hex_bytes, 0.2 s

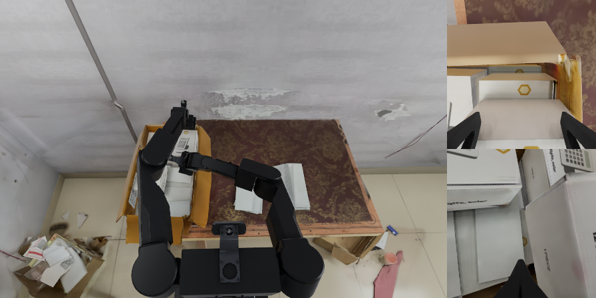R -176 1073 612, -46 81 37, 20 -31 93, 0. L -173 1029 806, 1 96 28, 100 0 -3, 75. Camera 1309, 2 83 55, 100 -2 0

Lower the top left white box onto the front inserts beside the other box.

80886883D800800800FFF87F8097FD7F89618153F8
